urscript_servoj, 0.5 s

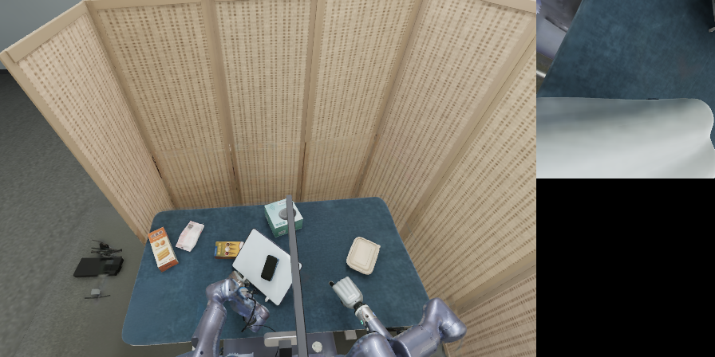R joints 22 -74 -11 -109 -81 79 -50, 294 -247 120, 9 30 -95, 83 51 24, 53, tips -27 91 122, -42 135 140, -45 75 100, -54 73 77, -71 74 70. L joints -87 -117 3 -73 -37 85 -6, 407 168 14, 43 -45 -78, 66 75 -6, 11, tips -3 98 109, 16 111 144, 22 79 88, 35 79 70, 53 83 64. Camera -86 28 1276, 68 1 -74, -2 -100 -3
servoj([0.3831, -1.2926, -0.1944, -1.9067, -1.4189, 1.3768, -0.8660]) # right
rq_move(121) # right
set_thumb([-0.027, 0.091, 0.122]) # right
set_index([-0.042, 0.135, 0.140]) # right
set_middle([-0.045, 0.075, 0.100]) # right
set_ring([-0.054, 0.073, 0.077]) # right
set_little([-0.071, 0.074, 0.070]) # right
servoj([-1.5261, -2.0349, 0.0443, -1.2751, -0.6482, 1.4877, -0.1089]) # left
rq_move(227) # left
set_thumb([-0.003, 0.098, 0.109]) # left
set_index([0.016, 0.111, 0.144]) # left
set_middle([0.022, 0.079, 0.088]) # left
set_ring([0.035, 0.079, 0.070]) # left
set_little([0.053, 0.083, 0.064]) # left

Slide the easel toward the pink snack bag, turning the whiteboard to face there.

rq_move(103) # right
servoj([-1.3292, -1.8426, 0.3182, -1.5168, -0.2974, 1.4273, -0.2731]) # left
rq_move(255) # left
